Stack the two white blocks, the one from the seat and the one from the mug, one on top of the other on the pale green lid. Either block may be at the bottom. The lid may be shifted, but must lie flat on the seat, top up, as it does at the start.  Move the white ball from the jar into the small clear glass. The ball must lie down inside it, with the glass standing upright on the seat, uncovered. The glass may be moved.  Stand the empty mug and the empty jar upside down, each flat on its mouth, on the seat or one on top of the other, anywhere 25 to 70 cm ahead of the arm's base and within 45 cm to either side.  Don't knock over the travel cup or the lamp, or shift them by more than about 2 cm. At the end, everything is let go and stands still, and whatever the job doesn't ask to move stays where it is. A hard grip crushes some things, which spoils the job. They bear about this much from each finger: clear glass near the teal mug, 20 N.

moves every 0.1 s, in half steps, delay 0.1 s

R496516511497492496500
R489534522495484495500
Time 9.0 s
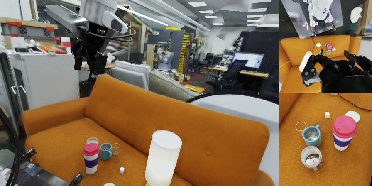C519 R457528360471595510427471562087e396452266

R483556537490474489500
R481574545488466486500
R486568543488468486500
R486572543488466486500
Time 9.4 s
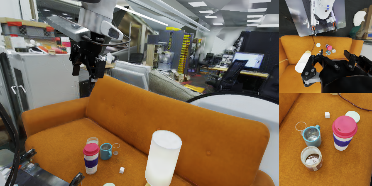C519 R454535365473596504420476555087e398451268

R488574544487464484500
R488570542490466485500
R487574546487464484500
R487576548487462484500
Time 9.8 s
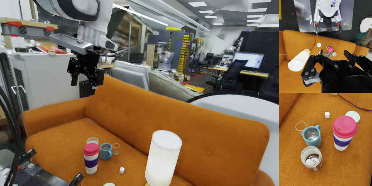C519 R450547372481598494410485541087e404446277

R488570544488464486500
R487574546488464486500
R487576548488462486500
R489570546490464485500
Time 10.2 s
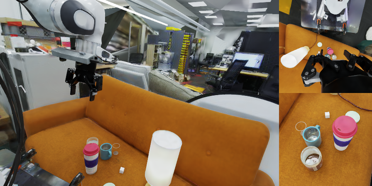C519 R447557378490598485403493525087e408443288

R485574551488462486500
R486576553488462486500
R488568552488464486500
R488570556488464486500
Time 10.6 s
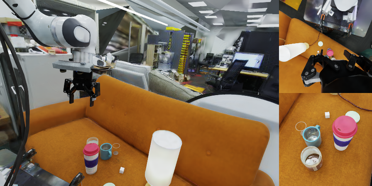C519 R444569384500598479400501508087e410442301

R489572560488462486500
R491568558488466488500
R487572561488466486500
R487574563488464486500
